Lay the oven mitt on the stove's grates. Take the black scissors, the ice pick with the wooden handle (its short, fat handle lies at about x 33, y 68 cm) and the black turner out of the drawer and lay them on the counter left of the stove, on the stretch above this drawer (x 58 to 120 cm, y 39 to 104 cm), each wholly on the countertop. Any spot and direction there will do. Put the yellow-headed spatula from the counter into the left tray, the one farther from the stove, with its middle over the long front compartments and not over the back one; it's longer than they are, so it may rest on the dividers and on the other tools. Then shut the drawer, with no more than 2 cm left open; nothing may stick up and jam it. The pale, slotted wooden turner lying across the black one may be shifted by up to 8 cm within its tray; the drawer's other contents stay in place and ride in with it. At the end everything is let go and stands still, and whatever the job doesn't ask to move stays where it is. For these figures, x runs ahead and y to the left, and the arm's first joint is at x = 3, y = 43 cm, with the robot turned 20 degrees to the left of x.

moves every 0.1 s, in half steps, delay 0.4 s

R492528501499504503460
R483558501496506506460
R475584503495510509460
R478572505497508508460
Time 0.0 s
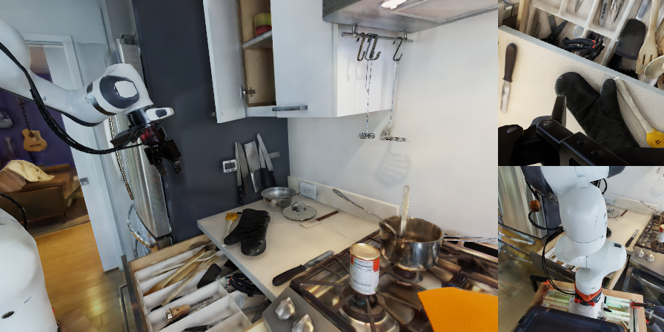C515 R434555440527596503423519561088e372471328

R477574508497508508470
R477576508500510509479
R473586508498512510489
R479566507499510507500
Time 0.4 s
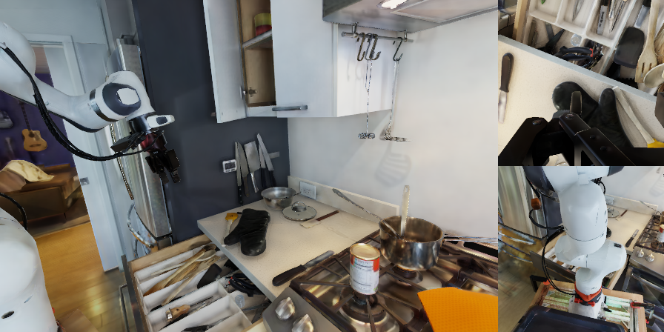C515 R432562440524597500424519562059e373471330

R479570507499510507500
R477574508500512509500
R473586508498512510500
R479568507497510508500
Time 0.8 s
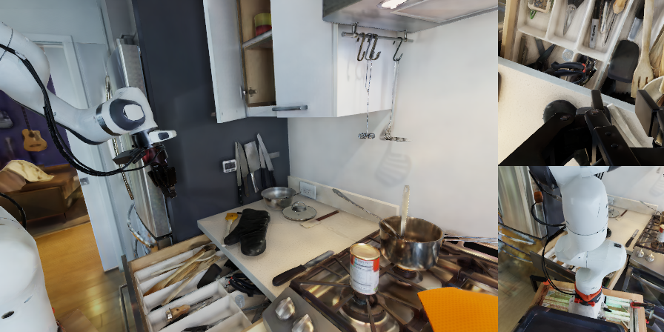C515 R429573440520598498425517564033e376470334

R479572507497510508500
R480574509498512510500
R477586508498514510500
R483568506499512507500
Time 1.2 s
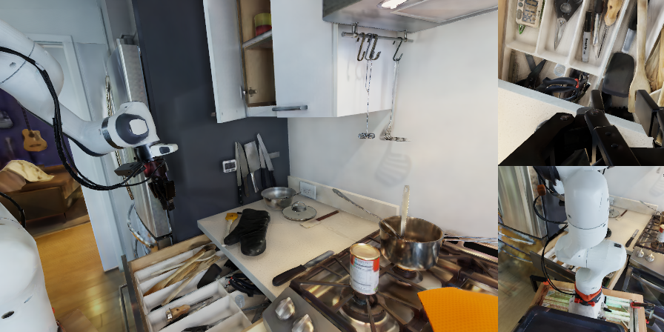C515 R425584440516599495427515567033e380469340

R481572506497512508500
R482576508497512508500
R479586507497512508500
R487568506498510505500
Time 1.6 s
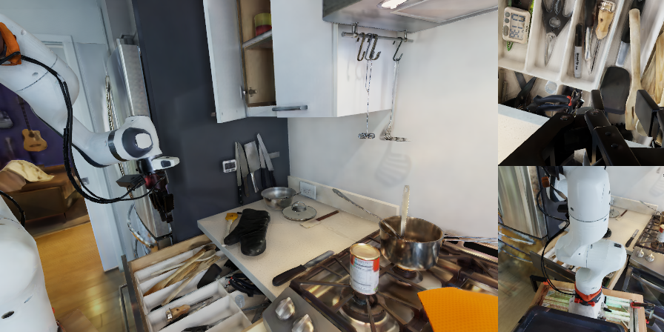C515 R422595441511599492429513569033e385470346

R487574506496510506500
R488576508496510506500
R486586508496510506500
R491568509498508505500
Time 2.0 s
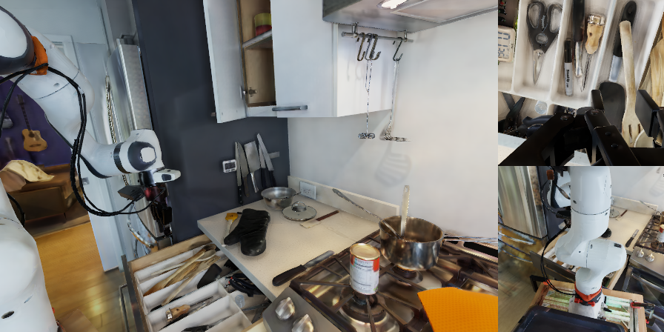C515 R418606441506599490432511572033e390471354

R488572512496510506500
R486576513496510506500
R485586516494512507500
R490568518496510506500
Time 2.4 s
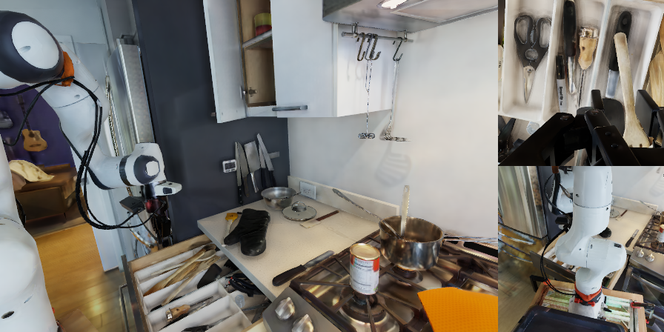C515 R415617441502599488434510575033e396473361

R489574518497510508500
R489580518497510508500
R489584518496512506500
R492572517495510504500
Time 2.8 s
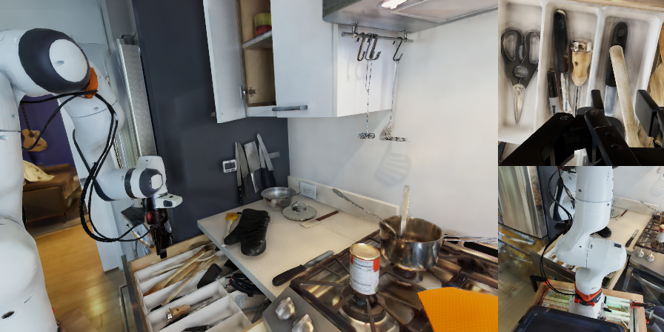C515 R411628440498599486437510577033e402477369

R492566517497508503500
R495558518497508503500
R497550517499506503500
R498544514498506501500
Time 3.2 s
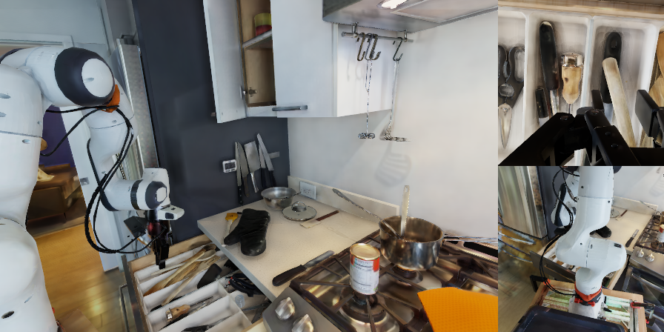C515 R408639441492598484440508580033e408482377

R499538513
R501530513497504499500
R502526514
R504524514499504498500
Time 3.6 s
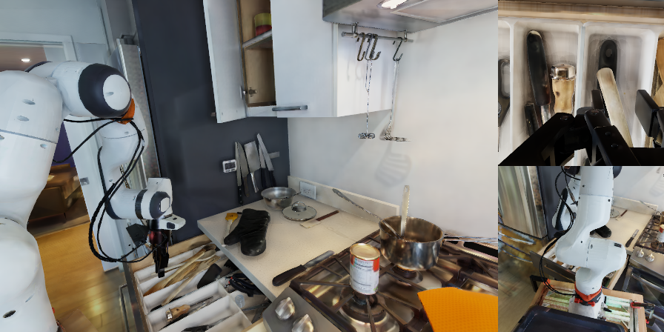C515 R406647441488598483442507581033e413488383

R504524514
R505524511499504498500
R505518511
R507512510
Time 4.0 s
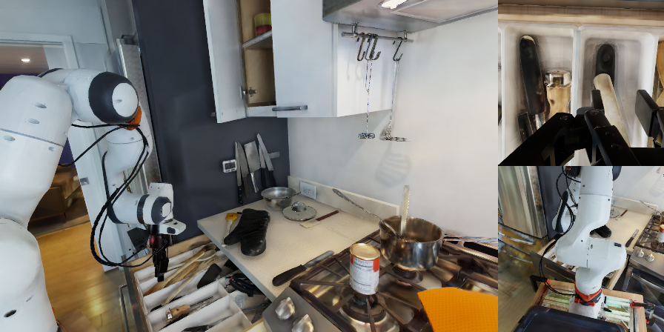C515 R405651441487597482443507582033e414491387

R509508511
R509504511
R510504508
R510504508
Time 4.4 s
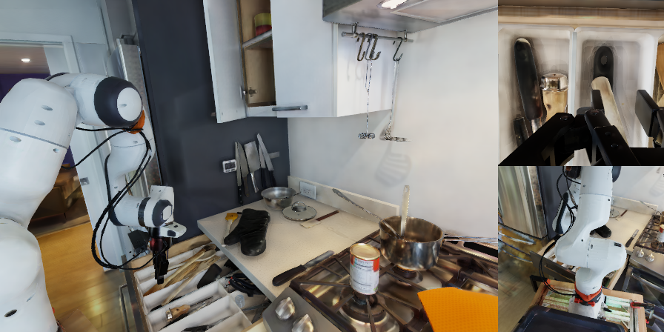C515 R404653442485597482444507582033e415493388

R508504507
R504504505
hold
hold
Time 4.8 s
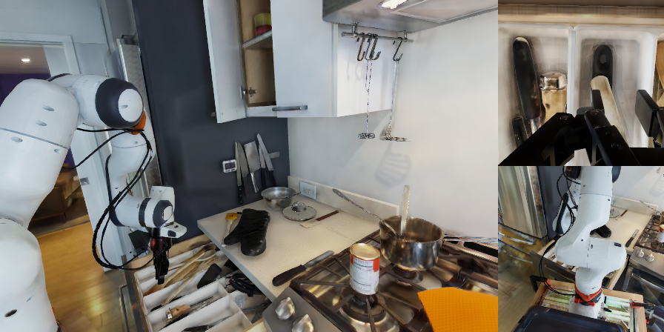C515 R404654442486597482444507583033e415493389

hold
hold
hold
R492526493
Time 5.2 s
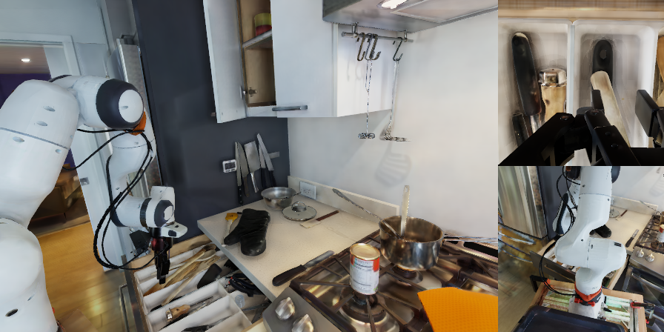C515 R405654443487597482445508583033e415494390

R484554483499500503500
R476580476498500505500
R477570478498500505500
R478574479498502505500
R483568486
R484566490499502503500
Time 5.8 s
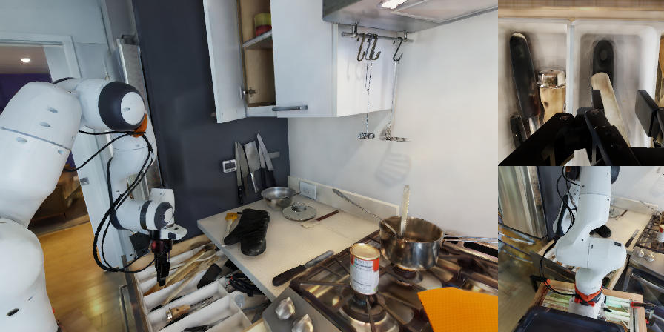C515 R404658442487597482444508583033e416496391

R485558491
R489550494
R492542497
R495534498
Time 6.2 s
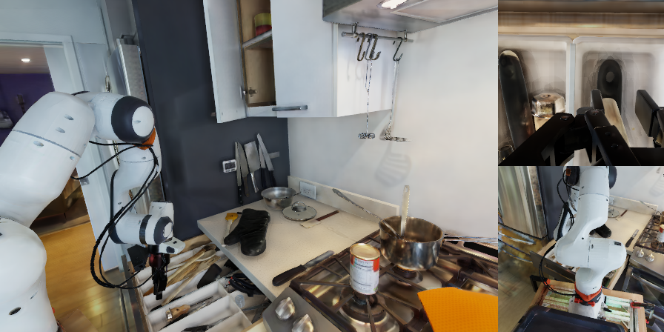C515 R401668438484597481445508583033e418503397

R496528500
R497522499
R497520499
R497520497
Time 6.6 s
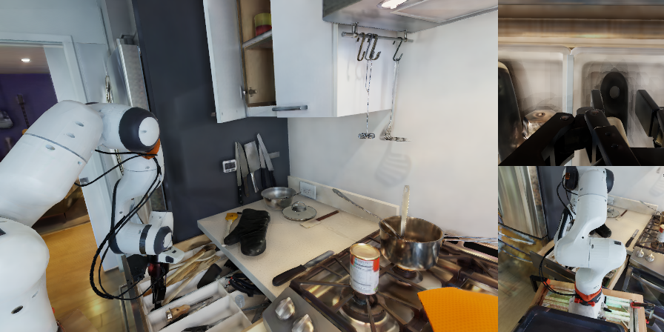C515 R399676436484597480445507583033e418509401

R497520497
R497516499
R498510501
R499504503
